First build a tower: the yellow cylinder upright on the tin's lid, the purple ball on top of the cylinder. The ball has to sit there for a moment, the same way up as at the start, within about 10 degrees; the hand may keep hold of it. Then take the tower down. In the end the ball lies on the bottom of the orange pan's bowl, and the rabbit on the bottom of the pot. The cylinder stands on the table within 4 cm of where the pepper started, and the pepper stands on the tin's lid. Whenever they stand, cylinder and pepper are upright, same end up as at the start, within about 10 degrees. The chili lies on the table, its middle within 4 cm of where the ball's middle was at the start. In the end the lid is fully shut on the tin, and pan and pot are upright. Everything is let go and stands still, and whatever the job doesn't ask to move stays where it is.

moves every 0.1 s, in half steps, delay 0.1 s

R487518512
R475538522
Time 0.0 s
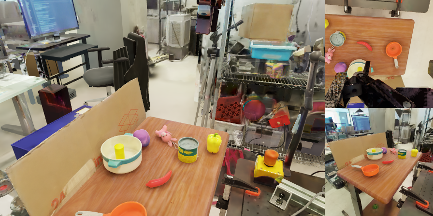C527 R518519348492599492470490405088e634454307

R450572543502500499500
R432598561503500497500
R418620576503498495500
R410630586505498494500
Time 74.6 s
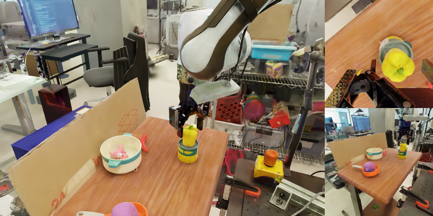C527 R521600398502600500416501446072e588461335

R489510505
R490506503
R490502503
R492498500
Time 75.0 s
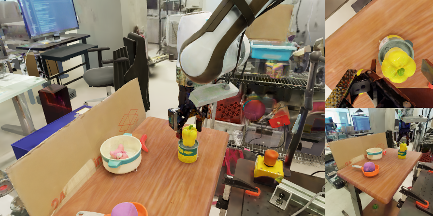C527 R520601399502600500416501446072e586462335

R496496501
R505488494
R514478490
R516454489
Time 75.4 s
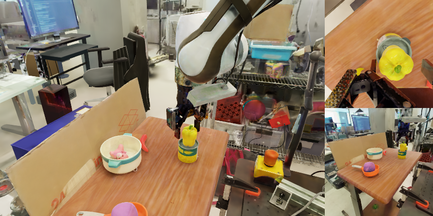C527 R519601399501600500416501447072e586462335

R516430489
R520402503
R526380518
R537404558499500498487
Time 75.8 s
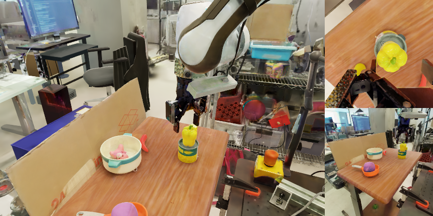C527 R518594399499600500415499447072e589460334

R549436592501498496487
R557496613500498494489
R556544621500498492500
R540580597498498492500
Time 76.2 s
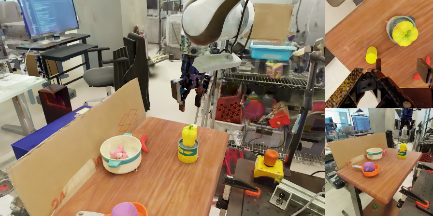C527 R522584412498600501415499447058e593459334

R523602572496500495500
R507596546
R501584527
R498550515
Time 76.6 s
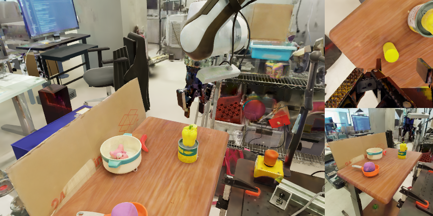C527 R527597422500600499415500447058e586465342

R498522509
R498500507
R500492506
R501492504
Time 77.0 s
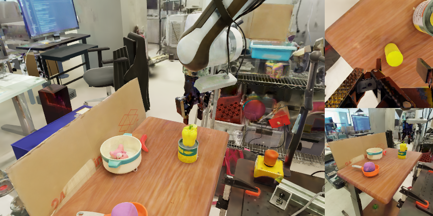C527 R526603423501600500415500447058e582468345

R504494501
R506494500
R504494501
R504494499
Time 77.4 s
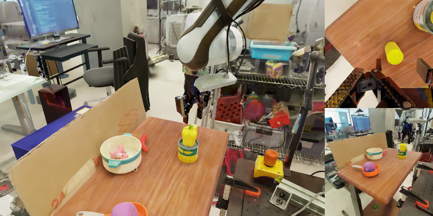C527 R526602423501600500415500447058e582468345

R501494498
R501496496
R501496496
R503498495
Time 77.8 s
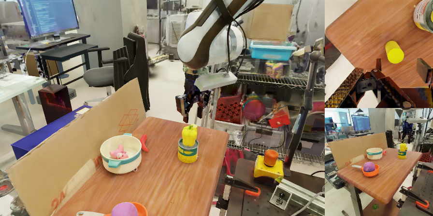C527 R526602424500600500415500447058e583467345

R503500495
R505502494
R505502494
R505502494
R503500497
hold
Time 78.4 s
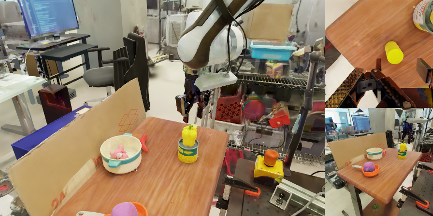C527 R526602423500600500416500447058e583467345

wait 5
R501518502
R499536504
R498558507
R495574510
R491576513
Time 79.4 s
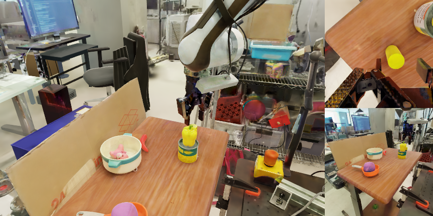C527 R527605422501600498415500447058e582468346

R492572515
R490552515
R488532518
R487518518504498501460
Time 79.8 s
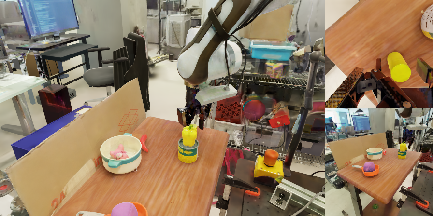C527 R528613422501600498415500447058e579471348

R487510518504498501460
R487510518504498501460
R487510518504498501460
R488510516502500501466
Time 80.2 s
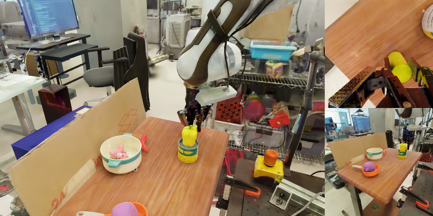C527 R528613422501600499416500446032e579472349

R491512511502500501471
R494512508500500500471
R497510505500500500471
R499510502
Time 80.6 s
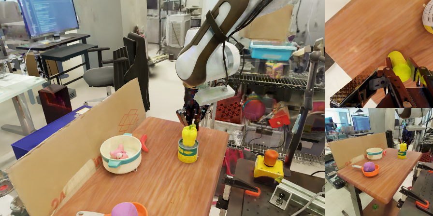C527 R527613424501600500416500446029e578472349

R500510500
R500510500
R500510500
R505498494
R509486489
R511460487
R512434484
R533408463500492500490
R555390438499482498490
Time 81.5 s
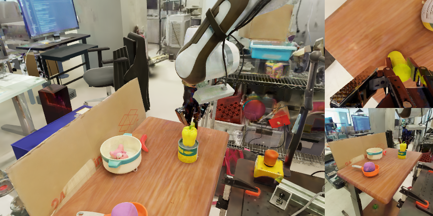C527 R526611424500600501416500446029e579471348

R589412404497466497490
R612442376497456497490
R609494381497462497490
R594536398499470496490
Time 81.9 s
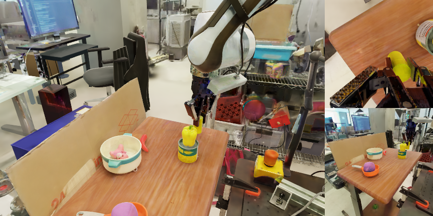C527 R533602416500600500425500434029e587464342

R566554431501482498490
R542560459501490498490
R522538477
R511520487
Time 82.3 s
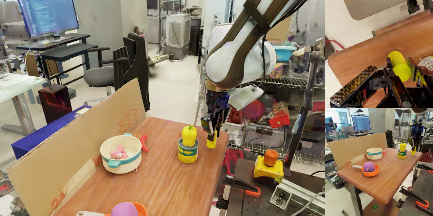C527 R542610407501600500432500427029e590461339

R505504490
R504496491
R504492491
R504492491
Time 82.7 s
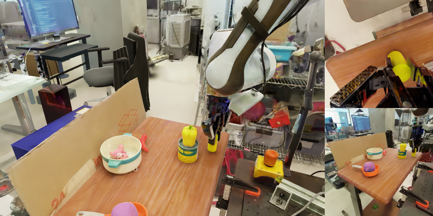C527 R543612406502600500432501426029e589462341

R504492491
R504492491
R504492491
R502492493
R503494495
R501496498
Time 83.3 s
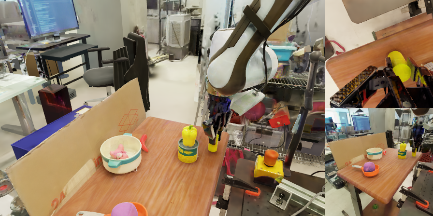C527 R543611405501600500432501426029e590462340

hold
hold
hold
hold
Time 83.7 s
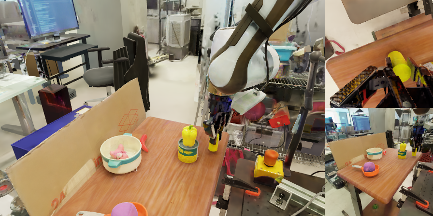C527 R543611405501600500432500426029e590462340

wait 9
R498514509
R498526515
R498524515500500500527
R498520515500500500527
R496512514500500500527
R496506514500500500519
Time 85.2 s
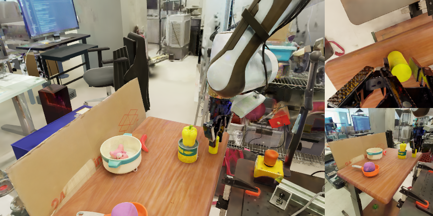C527 R544613405501600499432500426042e589463341

R495502512502500499509
R497502511
R498502509
R500502506
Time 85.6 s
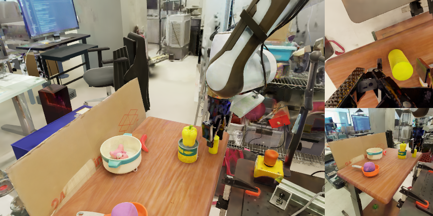C527 R543613406501600500432500426056e588463341

R499502504
hold
hold
hold
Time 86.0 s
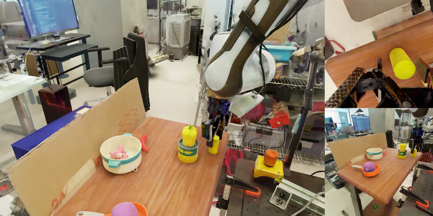C527 R543614407501600500432500426056e588463342

R507490494
R509480489
R510454491
R507430490
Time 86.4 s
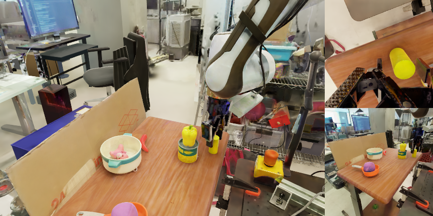C527 R543614407501600500433501425056e588463341

R509390489
R513360486
R525358470496504501532
R535366455496504501532
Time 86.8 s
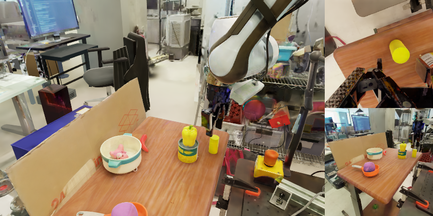C527 R542602409501600502434502425057e595459336

R544404437496504499529
R552438427496504499520
R544468435496504499510
R533486449496504499500
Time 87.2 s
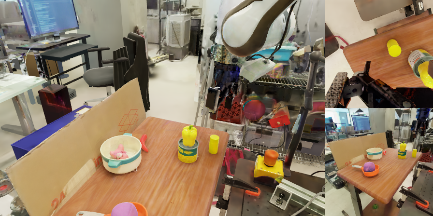C527 R545587405500600502434502425088e606454328

R524494462495504497500
R517496472495504497500
R514496477495502497500
R514496477
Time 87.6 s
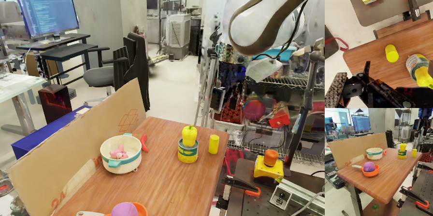C527 R547587402500600502433501426088e610454325

R511494480
R506494484
R503494489
R501498496
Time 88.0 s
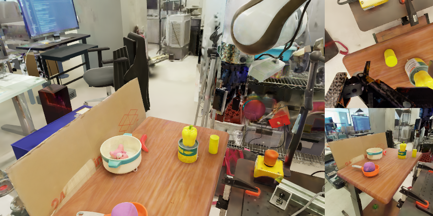C527 R549586400501600500433501426088e611453324

hold
hold
hold
hold
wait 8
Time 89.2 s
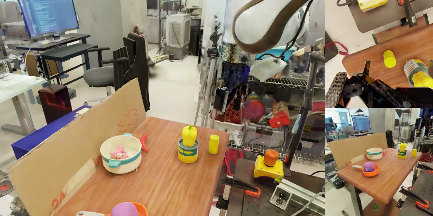C527 R549586399501600500433500426088e612453324

R497500503
R497498503
R497498503
R497498503
R497498503
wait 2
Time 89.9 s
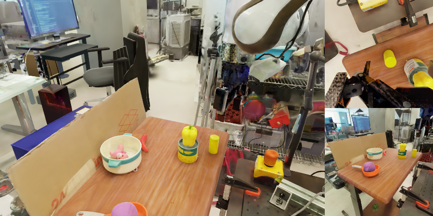C527 R549586399501600500433500426088e612453324

hold
hold
hold
hold
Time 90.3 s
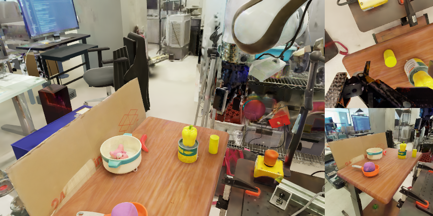C527 R549586399501600500433500426088e612453324

hold
hold
hold
hold
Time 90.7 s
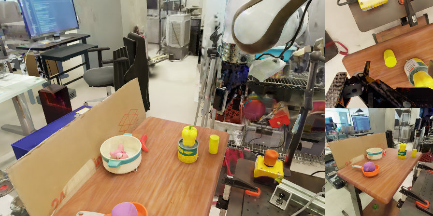C527 R549586399501600500433500426088e612453324

hold
hold
hold
hold
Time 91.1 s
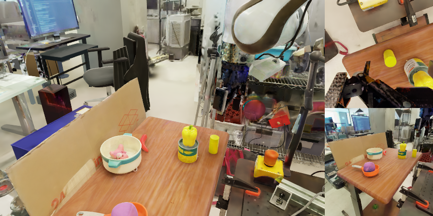C527 R549586399501600500433500426088e612453324

done
